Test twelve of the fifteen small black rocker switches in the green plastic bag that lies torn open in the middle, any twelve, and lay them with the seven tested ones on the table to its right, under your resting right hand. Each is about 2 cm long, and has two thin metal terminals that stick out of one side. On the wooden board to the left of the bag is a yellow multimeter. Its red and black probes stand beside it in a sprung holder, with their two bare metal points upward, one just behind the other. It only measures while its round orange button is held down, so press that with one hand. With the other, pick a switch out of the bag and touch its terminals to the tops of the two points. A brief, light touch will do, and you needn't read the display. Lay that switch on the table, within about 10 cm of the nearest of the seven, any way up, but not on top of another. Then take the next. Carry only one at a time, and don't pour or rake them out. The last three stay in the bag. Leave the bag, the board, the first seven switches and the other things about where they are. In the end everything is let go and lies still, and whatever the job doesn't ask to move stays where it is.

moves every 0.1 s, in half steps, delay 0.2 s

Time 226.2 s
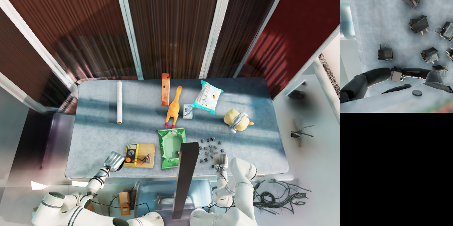C563 R573823325504600500497500600015e582731298 L428797316527596499533492594000e393697257

R498500498500500500521 L500500500500500500540
R498484498500500500515 L500500500500500500526
R500464500500500500505 L500500500500500500506
R501430510500490508500
R501406514499482518500
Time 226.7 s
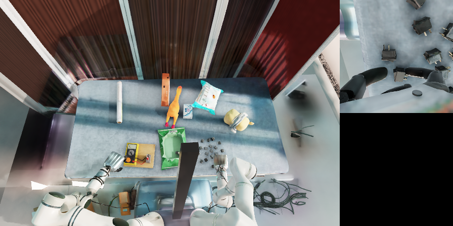C563 R572821323504600499497501600027e583728299 L428797316527596499533492594033e393697257

R505406520499474524500
R501420520497468528500
R503436516497470522500
R505444514499476516500
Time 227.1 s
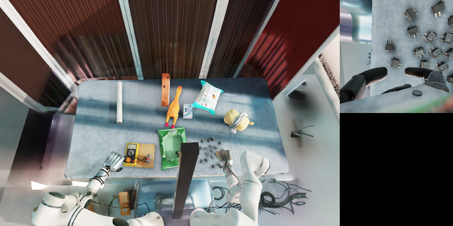C563 R572805326488599496483502599027e590710300 L428797316527596499533492594033e393697257

R501460512499484510500
R503472510502490504500
R500484506
R500492506
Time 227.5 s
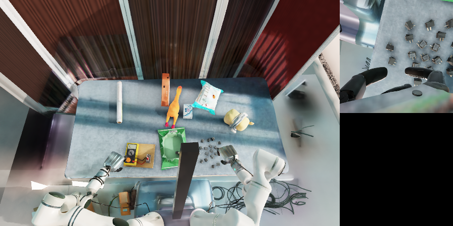C563 R572796328478597492469501595027e596695297 L428797316527596499533492594033e393697257

R498496504
R498496504
R500498504
R500498504
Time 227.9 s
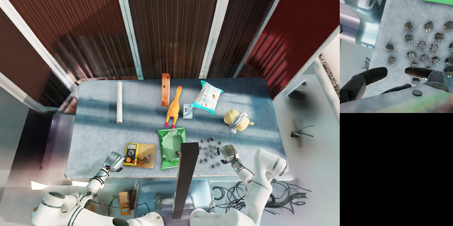C563 R572795328478597492468501595027e596693296 L428797316527596499533492594033e393697257

hold
hold
hold
hold
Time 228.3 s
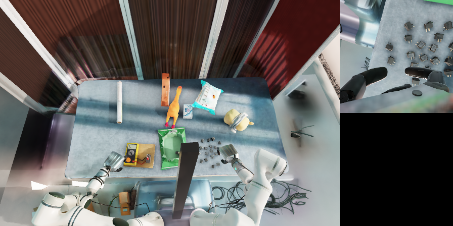C563 R572795328478597492468500595027e596693296 L428797316527596499533492594033e393697257

hold
hold
hold
hold
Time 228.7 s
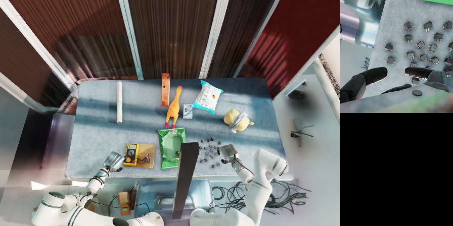C563 R572795328478597492468500595027e596693296 L428797316527596499533492594033e393697257

hold
hold
hold
hold
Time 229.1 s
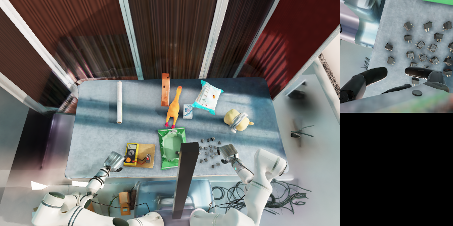C563 R572794328477597492468500595027e596693296 L428797316527596499533492594033e393697257

done
